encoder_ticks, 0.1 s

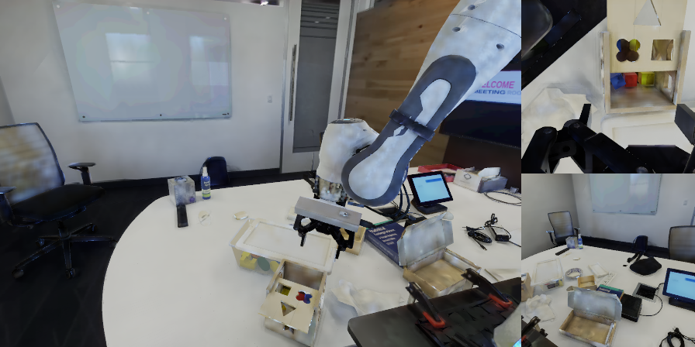R joints 67 5 -25 -152 5 160 80, 331 296 253, 4 5 -100, 68 73 7, 88. Camera -148 615 679, 89 -28 -36, -30 -96 2
2814,2111,1768,322,2109,3872,2955,88

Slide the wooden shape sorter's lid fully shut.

2826,2174,1796,405,2137,3812,2974,88
